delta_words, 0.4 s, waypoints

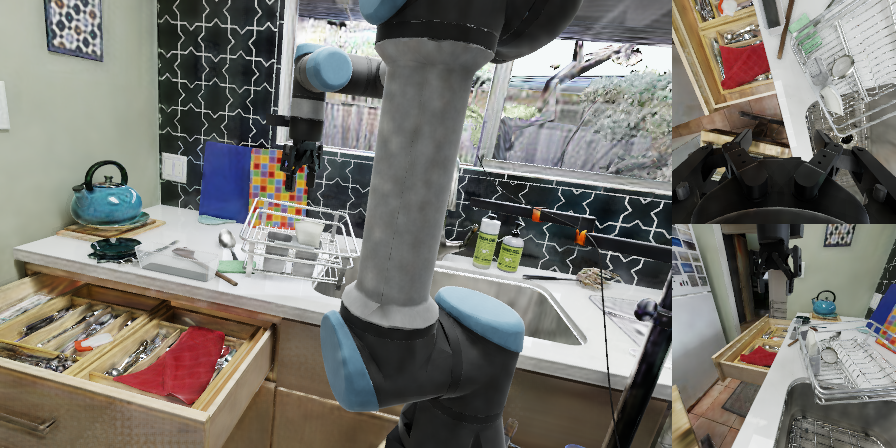R -65 161 866, 0 100 0, 44 1 90, 85. Camera 457, 3 27 96, 99 -11 0

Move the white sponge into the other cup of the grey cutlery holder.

R right 9 down 46 away 111 ccw 29
